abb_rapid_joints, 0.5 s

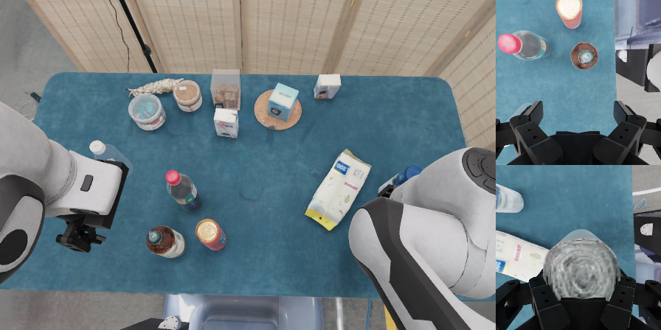R joints -8 -19 2 -157 2 136 42, 369 -288 188, -4 2 -100, -100 9 4, 61. L joints 0 -41 -1 -154 0 112 46, 321 247 310, -3 1 -100, -100 3 3, 85. Camera 235 -28 840, 36 5 -93, 10 -99 -1
T_ROB_R: MoveAbsJ [-7.8,-19.0,2.0,-157.1,2.4,135.9,42.2], vmax, fine, tool0;
T_ROB_R: g_MoveTo 60.5;
T_ROB_L: MoveAbsJ [-0.2,-40.6,-0.6,-154.2,0.3,111.7,45.7], vmax, fine, tool0;
T_ROB_L: g_MoveTo 84.9;

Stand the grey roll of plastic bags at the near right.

T_ROB_R: MoveAbsJ [-10.6,-11.8,-0.7,-164.7,-0.2,152.8,38.0], vmax, fine, tool0;
T_ROB_R: g_MoveTo 21.0;
